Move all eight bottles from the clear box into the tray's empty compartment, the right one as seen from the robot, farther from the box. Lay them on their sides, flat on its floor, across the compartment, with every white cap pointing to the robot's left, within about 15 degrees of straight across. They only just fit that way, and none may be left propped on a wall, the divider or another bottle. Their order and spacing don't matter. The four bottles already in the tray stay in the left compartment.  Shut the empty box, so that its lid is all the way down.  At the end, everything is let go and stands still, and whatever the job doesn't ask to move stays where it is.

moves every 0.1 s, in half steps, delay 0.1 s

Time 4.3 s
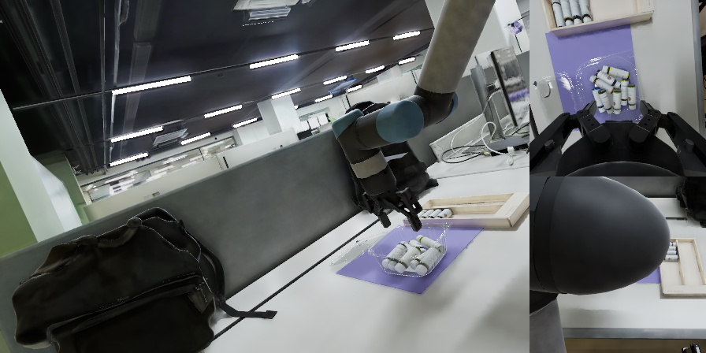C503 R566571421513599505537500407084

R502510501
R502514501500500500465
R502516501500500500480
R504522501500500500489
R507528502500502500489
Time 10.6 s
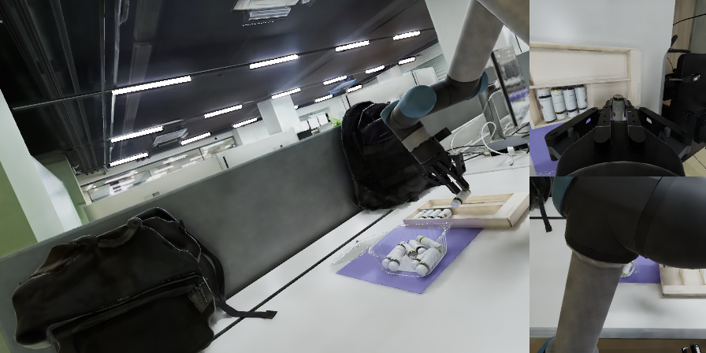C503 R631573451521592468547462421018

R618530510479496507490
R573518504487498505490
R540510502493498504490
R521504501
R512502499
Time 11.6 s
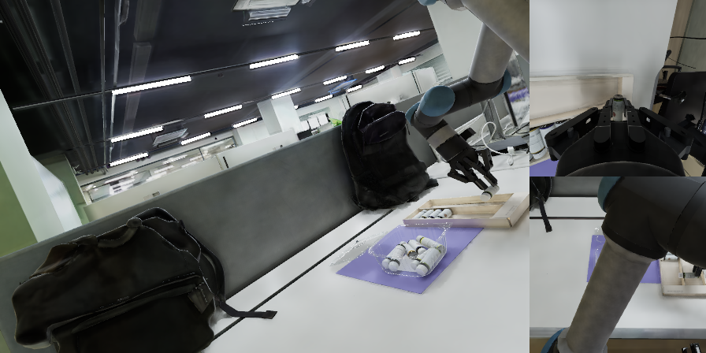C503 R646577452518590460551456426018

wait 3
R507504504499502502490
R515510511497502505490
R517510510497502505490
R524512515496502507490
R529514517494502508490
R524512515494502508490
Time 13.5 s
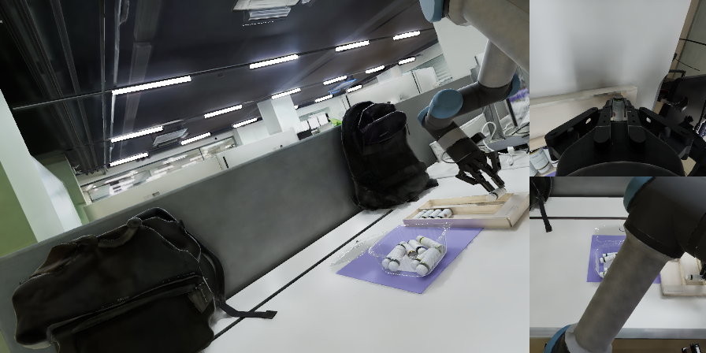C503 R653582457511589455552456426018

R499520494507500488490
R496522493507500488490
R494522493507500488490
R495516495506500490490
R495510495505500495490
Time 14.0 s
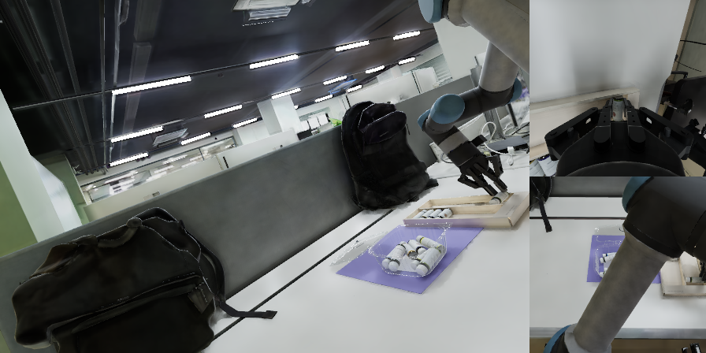C503 R653586456515589458549456425018

R497504497503500497514
R497502497501500498510
R498498499501500498510
R498496499500500498510
R497492503
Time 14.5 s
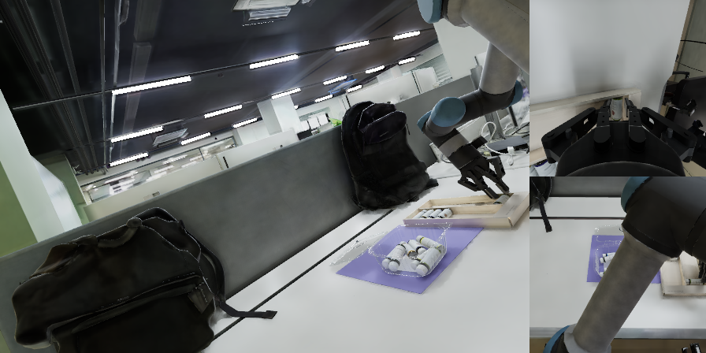C503 R653587455517589459548456424028

R495486505
R493472512
R492460518
R483430513
R472406503
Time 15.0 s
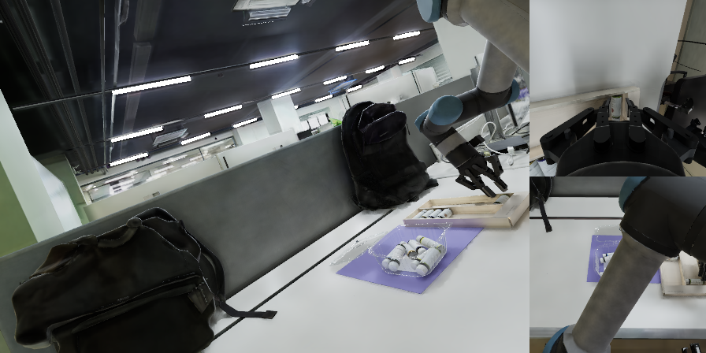C503 R652584456517589458548455425028

R457384492
R444370483
R451364484
R462360487
R475360492
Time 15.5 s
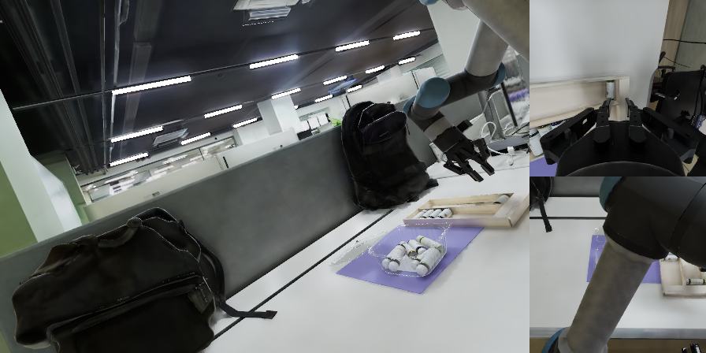C503 R646566455517589458548455425028

R484358496
R491358498
R496358501
R498392500
R499424502
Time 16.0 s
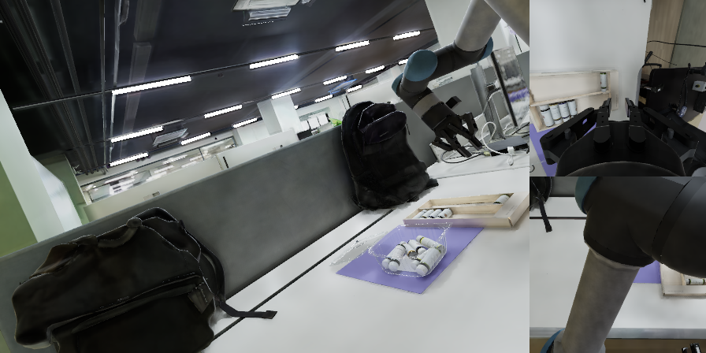C503 R644546454517589458548455425028

R499456502
R499476502
R499486502
R499492502
R500494502
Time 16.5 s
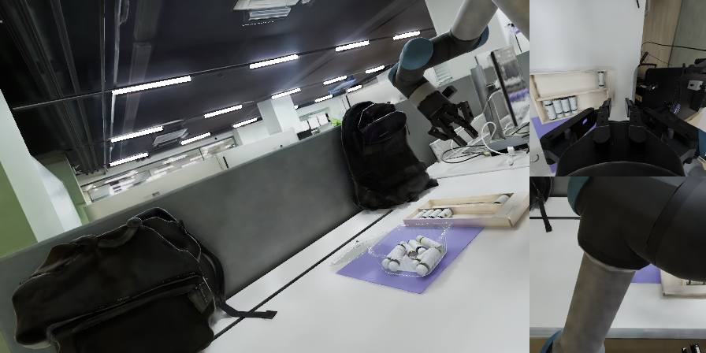C503 R644541454517589458548455425028

hold
hold
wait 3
R498504500502500501500
R488512503504498501500
R472524505509498502500
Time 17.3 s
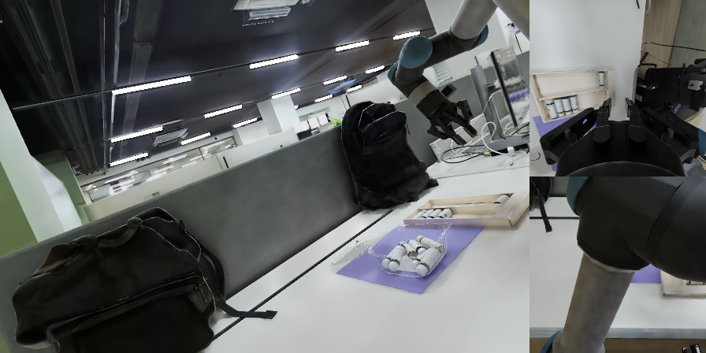C503 R644540455517590459548456424028

R454540507515496500500
R432554509519496501500
R412568510526494504500
R393578508530494505500
R377586504535492508500
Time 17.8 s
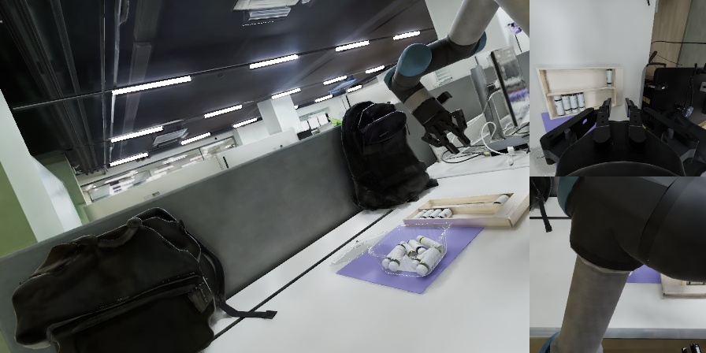C503 R635547456517593468551464422028

R361590498539492509500
R349592488542490512500
R339590476545488514500
R332586464545488516500
R329578450546486517500
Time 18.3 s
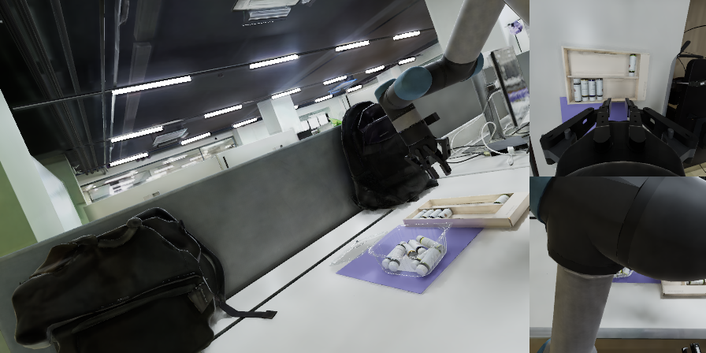C503 R614560456512599490556484419028

R328570438547486521500
R330560423547484523500
R336548411545484524500
R343536401544482526500
R354526392541482525500
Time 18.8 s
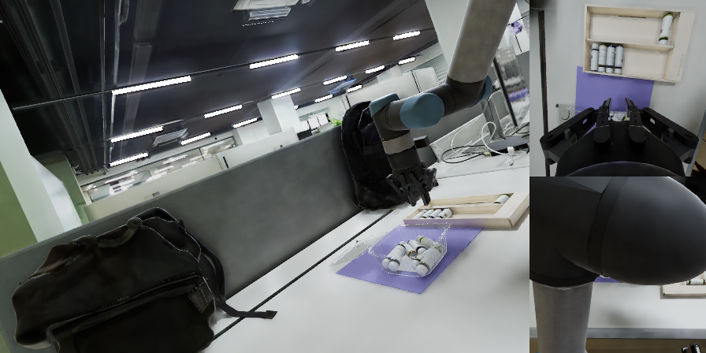C503 R589570446501599514563510423028

R367516387537482526500
R381506387533484525500
R396500390531484523500
R412496396526486522500
R427492407521488519500
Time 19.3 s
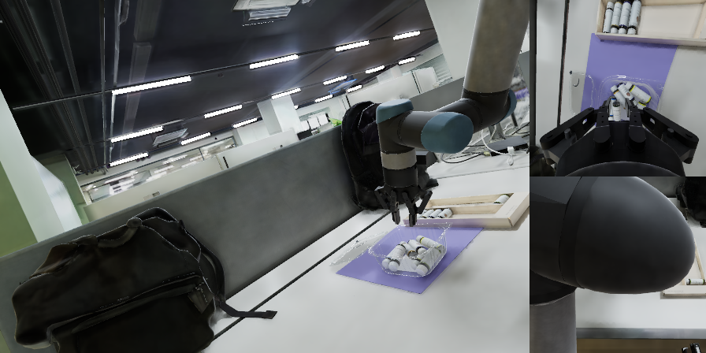C503 R570571430487594532566532433028

R443492421516490516500
R461494442511492512500
R476496461508496506500
R485500475503498503500
R494500485
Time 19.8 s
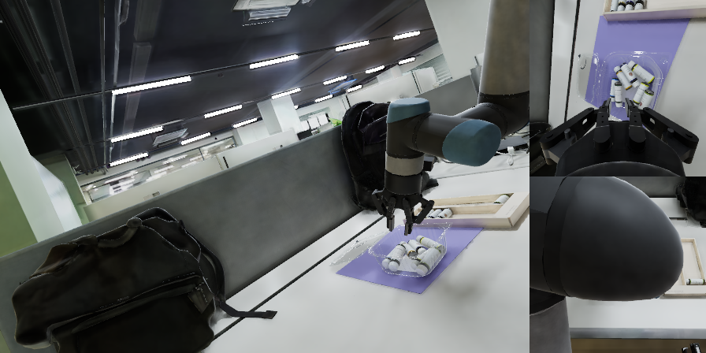C503 R563570421479590538567542438028

R498502490
R499502494
R499502494
R499502496
R499502496
hold
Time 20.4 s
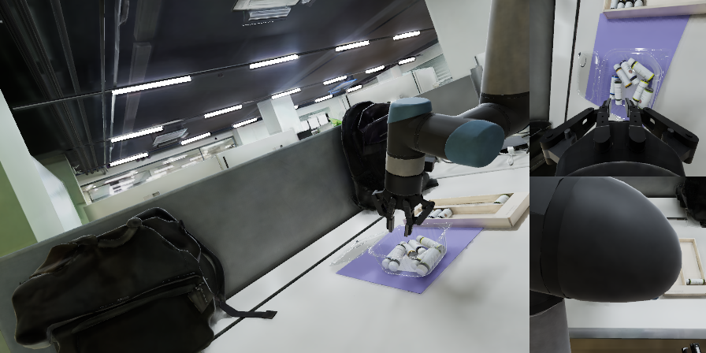C503 R563570420479590538567542438028

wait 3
R500510506500498502500
R496520509
R495530514499496502500
R494536516
R494540518
R493542520499496502500
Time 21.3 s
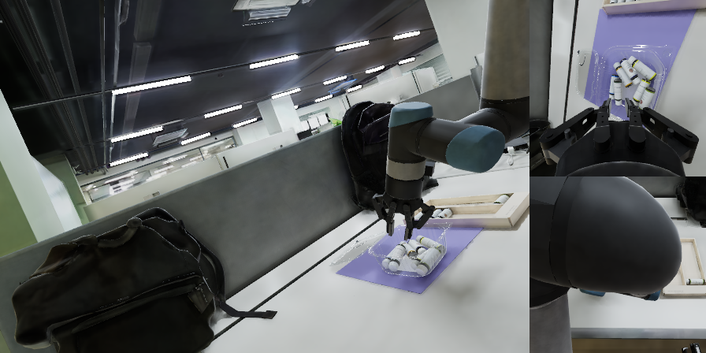C503 R562574421477590537567542439028

R493542520
R493544520
R493544520
R493544520
R493544520
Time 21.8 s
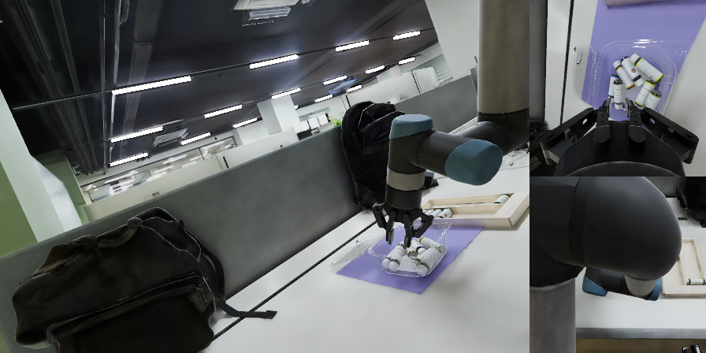C503 R560579424476590537568543440028

R491544521
R490540519
R490538517
R491534515
R493530512
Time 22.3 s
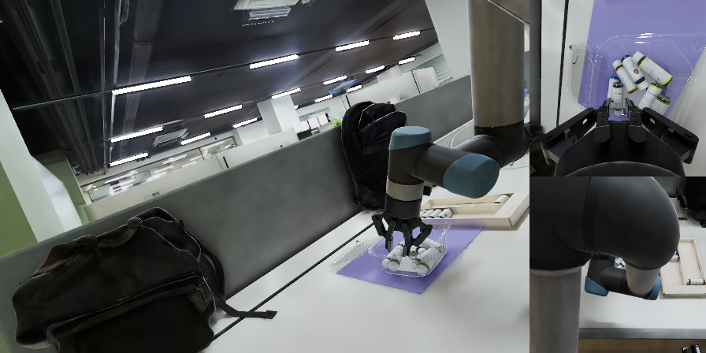C503 R559585426476590537568543440028

R497524511
R496520509
R498514507
R499510504
R499506504
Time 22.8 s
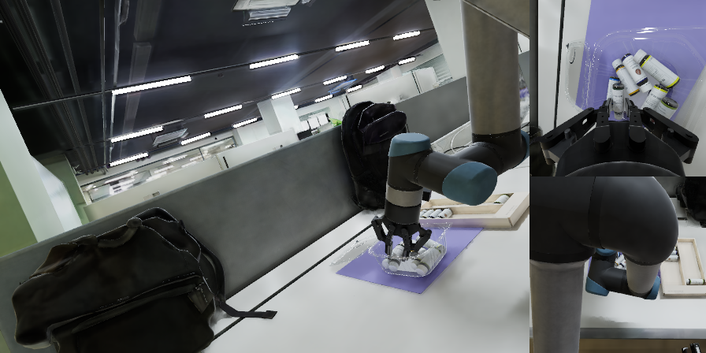C503 R558587427476590537568543440028

R500506502
R500504502
hold
R500502500500500500472
R500500500500500500472
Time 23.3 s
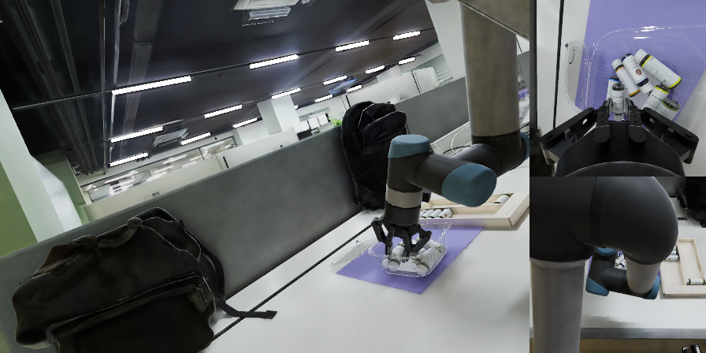C503 R558588427476590537568543440028

R500494500500500500472
R500488500
R500458500500500500479
R500426500500500500479
R502398501500500500479
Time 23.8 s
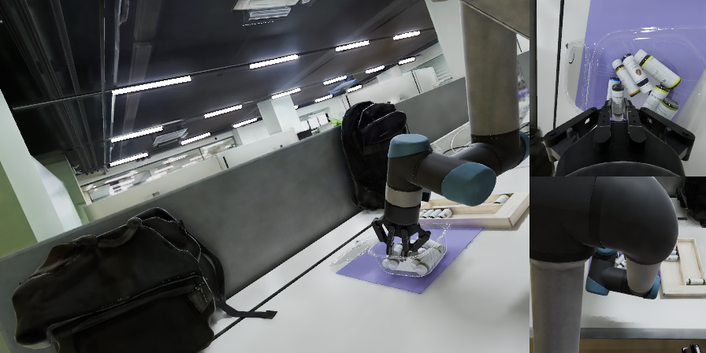C503 R558585428476590536568542440021

R506378500
R511370501
R516364504
R514362505
R511360503
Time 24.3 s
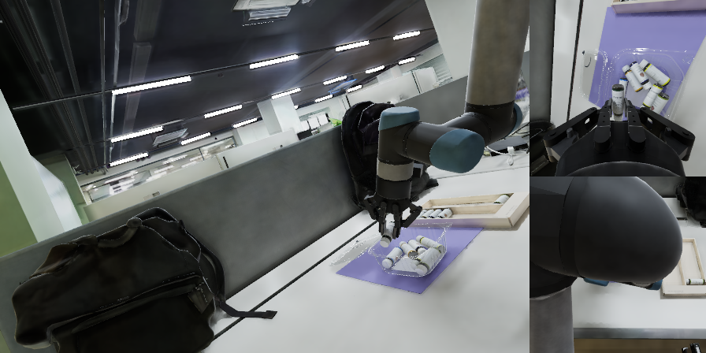C503 R559568428476590536568542440021

R507392502
R504424501
R504454501
R502474501
R502484501
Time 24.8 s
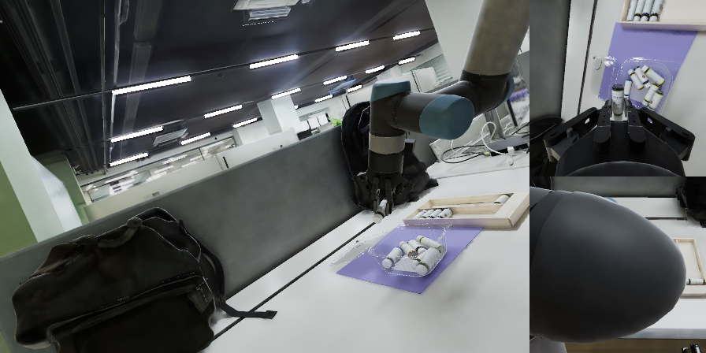C503 R560556428476590536568542440021

R502490501
R502496501
hold
hold
R500504500
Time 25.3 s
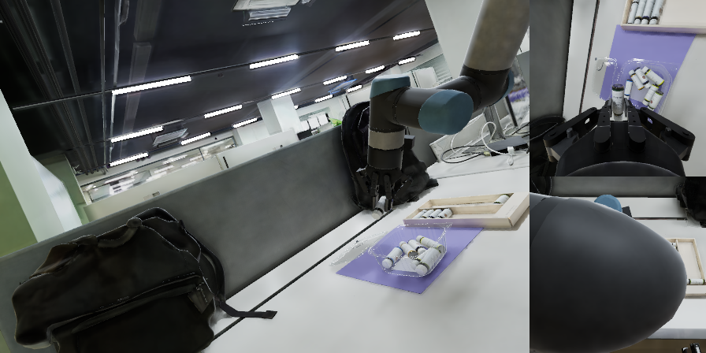C503 R560554428476590537568543440021

R500504500
R500504498
R500504498
R500506498
R500506498
R500504498
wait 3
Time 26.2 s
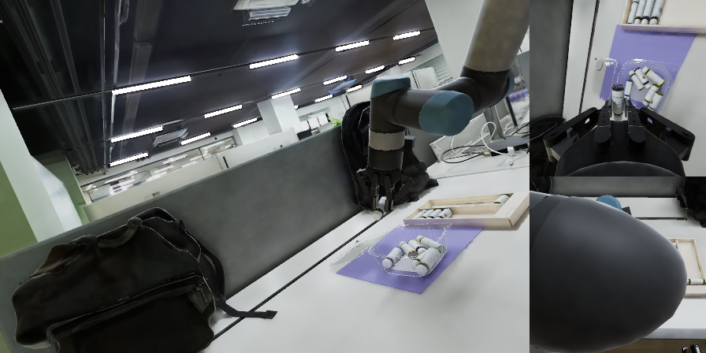C503 R561555428476590536568542440021

hold
R503502503498500499490
R516512516493502496490
R538524538487506491490
R565538562478510485490
R596552585470516479490
R626564600461520475490
R653572608454522472490
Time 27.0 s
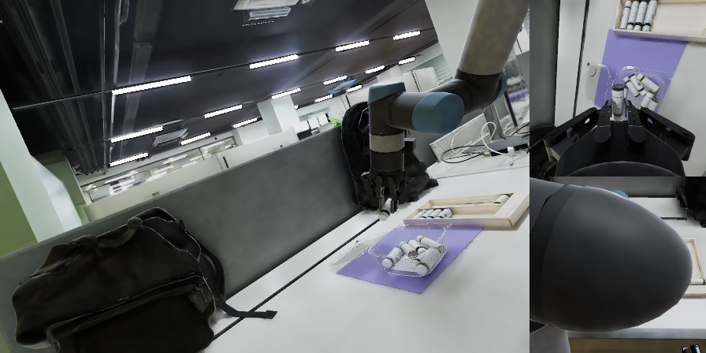C503 R571562437486596526567528431021

R679576608445522470490
R700576600439522470490
R716572588435522473490
R725566574432522476490
R727558557431520478490
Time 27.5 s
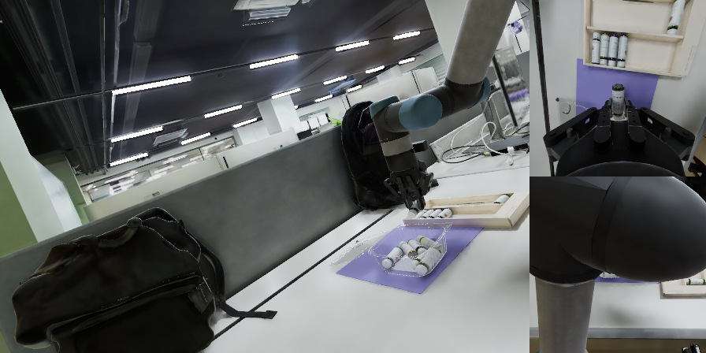C503 R596572450501600499561499421021

R720548540432520484490
R710538524435516487490
R691528512440514492490
R668520503447512495490
R638512499458510496490
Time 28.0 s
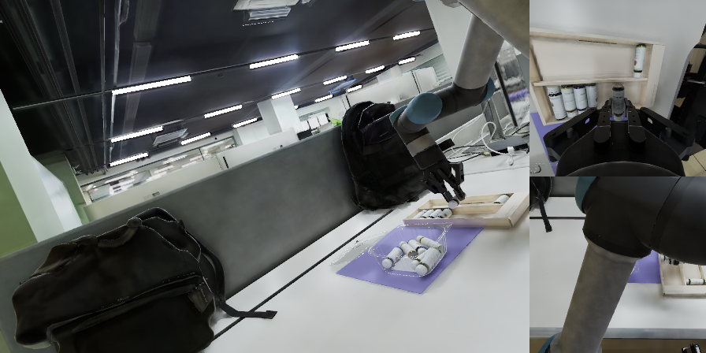C503 R627579455507593465552467421021

R602506497469508500490
R567502498481504499490
R539500500490502500490
R523500500
R513500503
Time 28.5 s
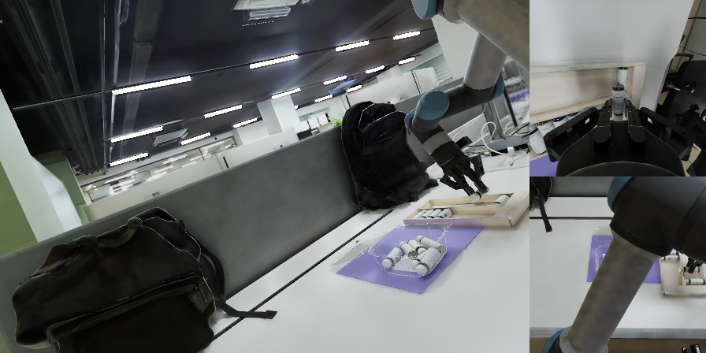C503 R639580454506588453550456425021

R509500502
R507498502
R505498503
R503498503
hold
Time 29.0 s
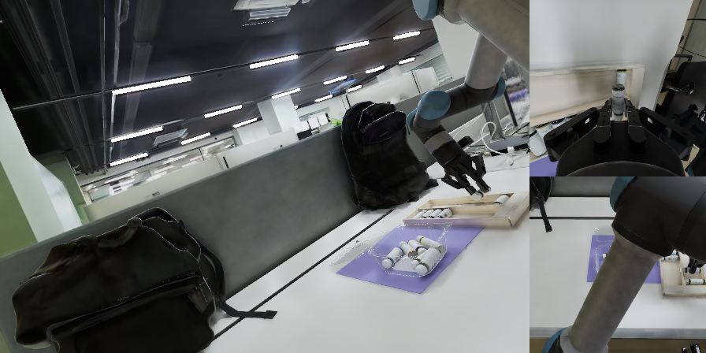C503 R640580454506588453550456425021

hold
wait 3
R507504502497500503490
R516508508494502508490
R524512513492502510490
R529514517491502515490
